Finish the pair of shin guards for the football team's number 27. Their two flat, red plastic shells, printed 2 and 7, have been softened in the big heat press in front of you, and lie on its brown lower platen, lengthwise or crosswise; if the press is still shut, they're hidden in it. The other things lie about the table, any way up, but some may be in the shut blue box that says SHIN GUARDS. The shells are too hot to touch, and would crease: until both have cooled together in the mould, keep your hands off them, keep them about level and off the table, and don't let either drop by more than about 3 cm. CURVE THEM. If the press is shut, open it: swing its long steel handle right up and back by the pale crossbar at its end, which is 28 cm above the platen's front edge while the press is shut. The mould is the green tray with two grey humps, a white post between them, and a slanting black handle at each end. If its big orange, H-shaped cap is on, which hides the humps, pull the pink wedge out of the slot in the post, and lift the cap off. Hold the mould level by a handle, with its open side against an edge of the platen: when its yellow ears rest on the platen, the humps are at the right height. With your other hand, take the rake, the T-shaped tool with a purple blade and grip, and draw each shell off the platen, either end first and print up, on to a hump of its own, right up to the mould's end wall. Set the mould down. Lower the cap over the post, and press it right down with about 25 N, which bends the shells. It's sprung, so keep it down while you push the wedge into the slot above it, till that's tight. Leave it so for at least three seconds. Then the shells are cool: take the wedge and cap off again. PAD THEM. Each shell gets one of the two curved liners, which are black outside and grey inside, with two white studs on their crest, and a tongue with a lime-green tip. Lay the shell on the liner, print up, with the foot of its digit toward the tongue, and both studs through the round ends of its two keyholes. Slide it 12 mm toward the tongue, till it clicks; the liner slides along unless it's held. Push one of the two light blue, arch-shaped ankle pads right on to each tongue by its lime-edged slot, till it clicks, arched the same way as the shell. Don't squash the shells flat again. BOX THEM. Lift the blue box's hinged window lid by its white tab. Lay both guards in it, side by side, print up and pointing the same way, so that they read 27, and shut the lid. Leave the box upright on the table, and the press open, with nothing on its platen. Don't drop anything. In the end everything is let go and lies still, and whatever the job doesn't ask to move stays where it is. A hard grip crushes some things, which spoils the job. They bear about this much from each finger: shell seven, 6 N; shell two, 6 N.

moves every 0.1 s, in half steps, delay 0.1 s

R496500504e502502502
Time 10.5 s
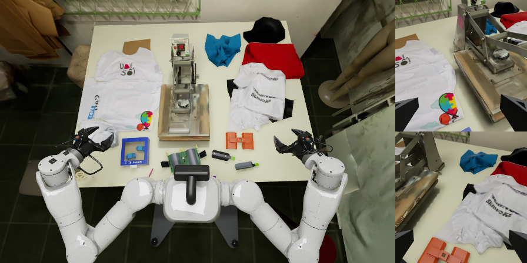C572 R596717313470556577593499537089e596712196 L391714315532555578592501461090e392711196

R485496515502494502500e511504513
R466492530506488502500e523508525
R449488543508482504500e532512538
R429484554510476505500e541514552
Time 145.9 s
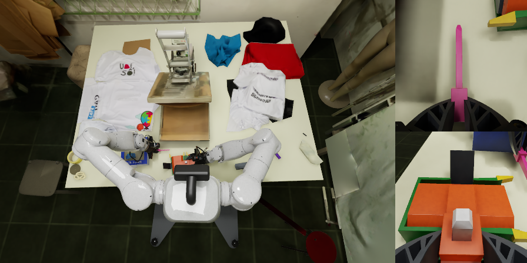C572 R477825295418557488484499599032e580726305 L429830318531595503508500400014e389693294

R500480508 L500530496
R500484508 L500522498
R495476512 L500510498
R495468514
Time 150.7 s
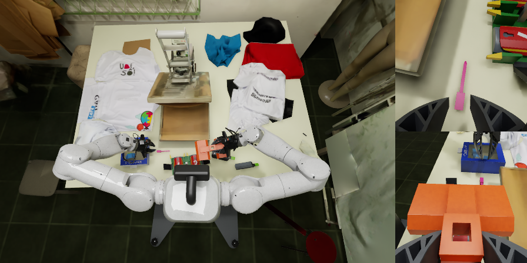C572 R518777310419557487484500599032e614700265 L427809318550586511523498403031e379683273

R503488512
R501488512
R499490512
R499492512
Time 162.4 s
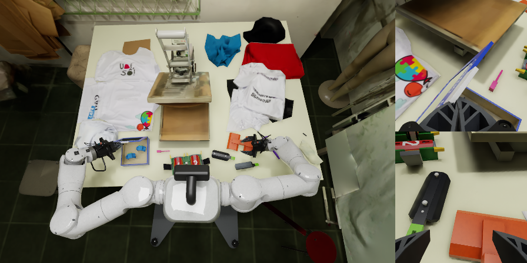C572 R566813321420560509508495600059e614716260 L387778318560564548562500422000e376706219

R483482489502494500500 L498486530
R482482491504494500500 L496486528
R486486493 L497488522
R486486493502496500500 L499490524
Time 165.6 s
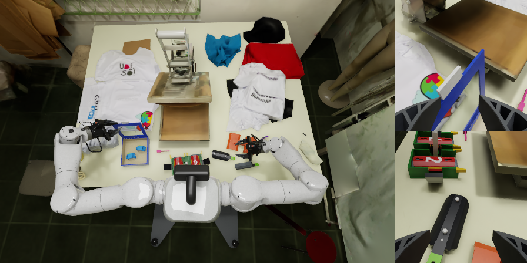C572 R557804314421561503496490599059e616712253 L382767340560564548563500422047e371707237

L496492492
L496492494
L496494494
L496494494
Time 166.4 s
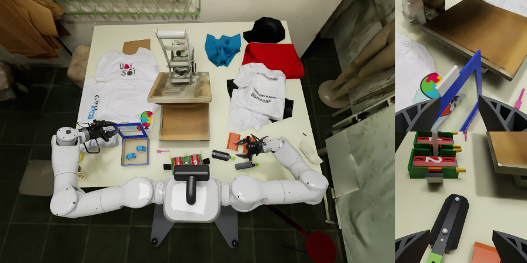C572 R557804314421561503496490599059e616712253 L381764338560564548563500422047e371707235

L496494494
L496494494
L498494494
L498494494
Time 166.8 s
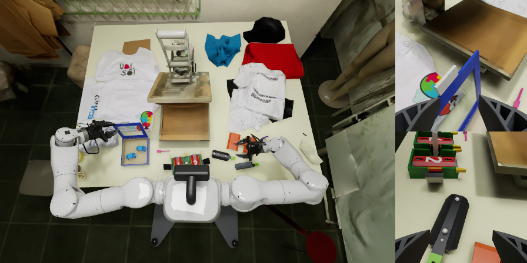C572 R557804314421561503496490599059e616712253 L381763337560564548563500422047e371707234

L498494496
L498496498
hold
hold
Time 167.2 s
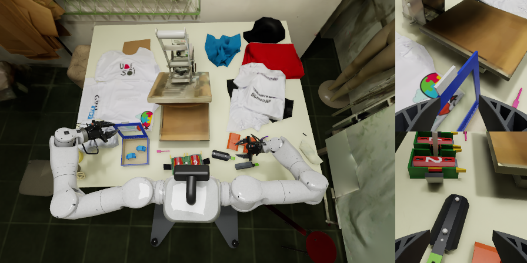C572 R557804314421561503496490599059e616712253 L381763337560564548563500422047e371707233

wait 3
L502502500e500500500
L506508502502498500500e500496498
L510514505504496498500e500492494
L518524503504494498500e503488490
L522530501502490496500e503484486
L528534500502488494500e503480484
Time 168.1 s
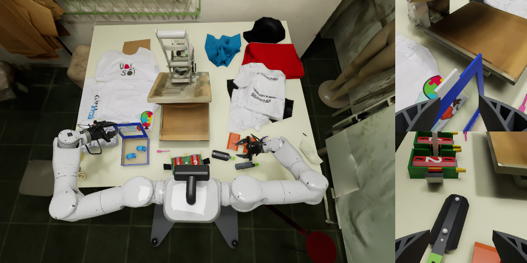C572 R557804314421561503496490599059e616712253 L384765339558561554567502426047e372705231

L528538498502484494500e505474484
L530542494500480494500e505468484
L529546488498476492500e507462486
L525548481496472492500e507458488
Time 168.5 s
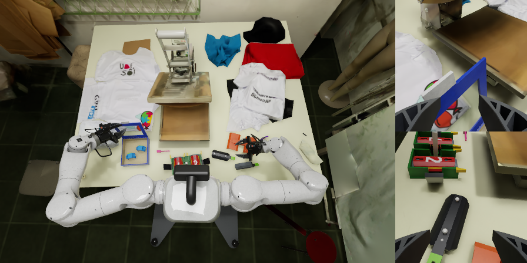C572 R557804314421561503496490599059e616712253 L389772340552556564577501436047e373699229

L520550473494468492500e508452492
L514552467490466493500e508450498
L506558456486462493500e510448505
L501558450484460495500e509448511
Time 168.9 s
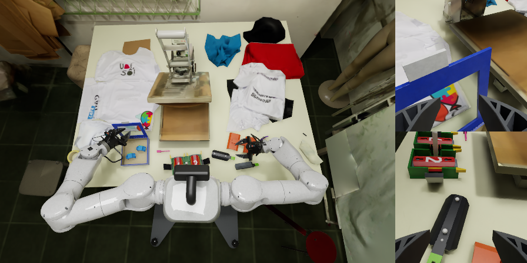C572 R557804314421561503496490599059e616712253 L391780336537556574591495459047e374690228

L493562438480458497500e511448517
L488560427478458501500e511448523
L485562417474458503500e511452527
L483558411472460502500e510458531
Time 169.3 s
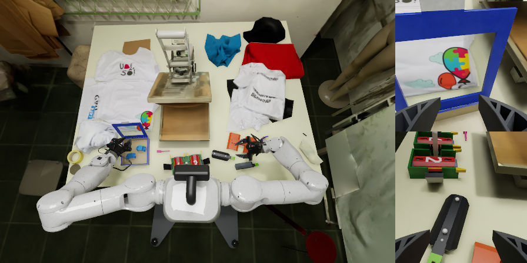C572 R557804314421561503496490599059e616712253 L388791324513566574599492490047e376680232

L483550409474464505500e508462533
L483542409476468507500e508468533
L487536413476472507500e506474530
L488528425478478507500e507480524
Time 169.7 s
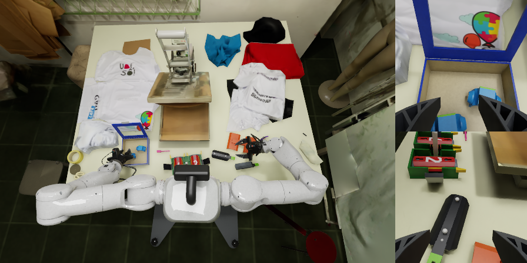C572 R557804314421561503496490599059e616712253 L384799307493578563599496515047e378674237

L493518446484484505500e505486518
L496510466492490504500e501492512
L499506484e502498506
L498504492
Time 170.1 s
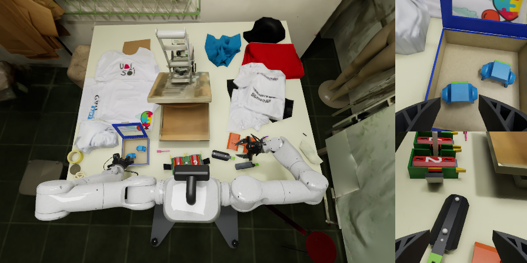C572 R557804314421561503496490599059e616712253 L383801300487582556597500523047e379672240

L498502496
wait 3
R494502500500496500500e500502506
R478506503504488500500e497508518
R456512506508480498500e494512534
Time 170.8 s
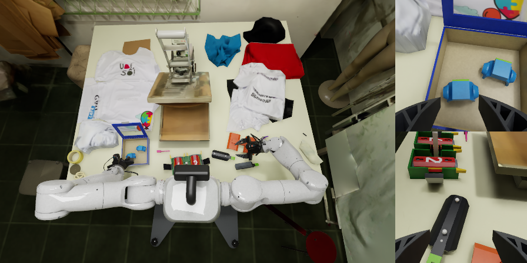C572 R555805314421561501493489599059e615713256 L383801300486582556597500523047e379672240

R431514508514470499500e489516549
R412514505518460497500e484516565
R396514502524450497500e477516581
R384512497528442498500e467512592
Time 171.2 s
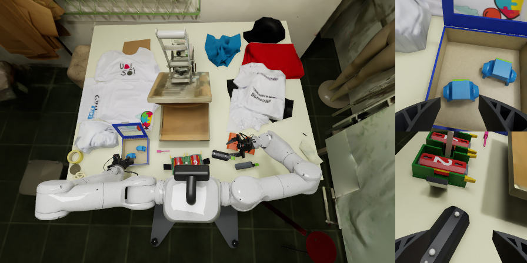C572 R539808316424564489467476591059e612715268 L383802300486582556597500523047e379672240

R380510491532434496500e456504602
R381506483536428496500e444494607
R387504476538422496500e432482610
R402504466538416496500e420470608
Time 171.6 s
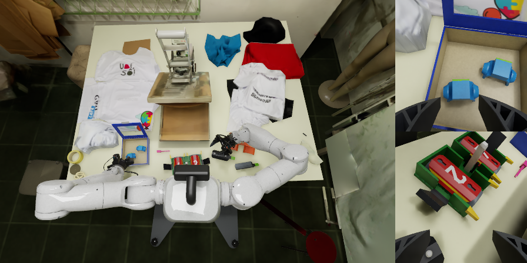C572 R516810314436571471428458555059e601714288 L383802300486582556597500523047e379672240

R420504459538412494500e408458601
R442508457539410492500e399446590
R466510456537408488500e391438580
R494514460533408484500e386432564
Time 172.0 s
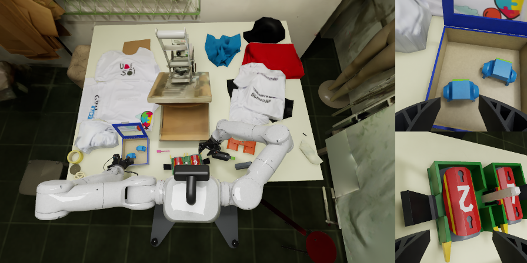C572 R503812307464584460411456488059e582704306 L383802300486582556597500523047e379672240

R518512469529410482500e381428549
R543512484525414477500e382426533
R560508497522418473500e385430518
R572502510520426471500e391436506
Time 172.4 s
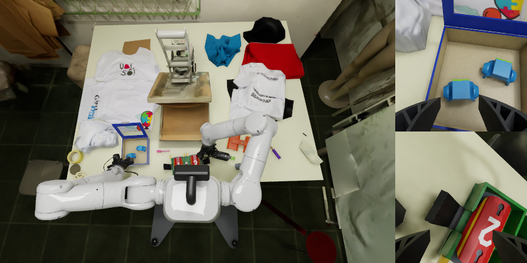C572 R510814303501594466433475430059e560691314 L383802300486582556597500523047e379672240

R575494520516434469500e400442494
R577488528514444469500e410452489
R568484534512452473500e423460484
R558482531509462476500e439470485
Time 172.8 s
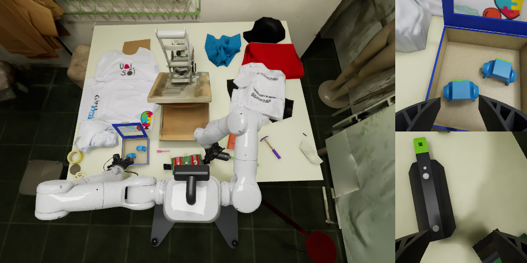C572 R525812309531593483465494407059e542681313 L383802300486582556597500523047e379672240

R543484524507474482500e457480488
R527490514503486488500e474490493
R512496505500494494500e488496497
hold
